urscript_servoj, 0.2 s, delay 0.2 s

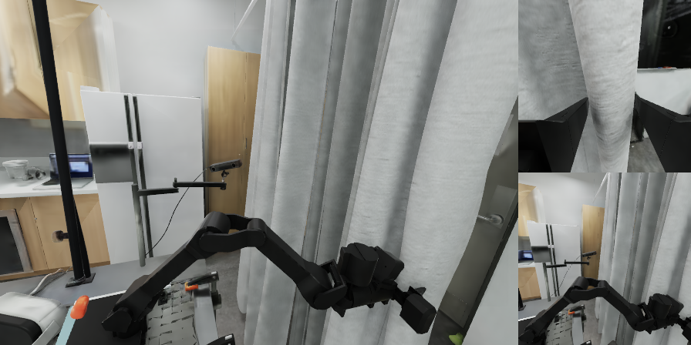R joints -23 133 92 38 -20 0, 623 -205 199, 100 -6 -5, -6 -100 -2, 53. Camera 121 -443 558, 36 89 -28, 93 -36 7
servoj([-0.4089, 2.3138, 1.6006, 0.6635, -0.3492, 0.0008])
rq_move(97)

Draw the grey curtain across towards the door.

servoj([-0.5307, 2.4229, 1.7955, 0.5835, -0.3899, 0.0014])
rq_move(112)
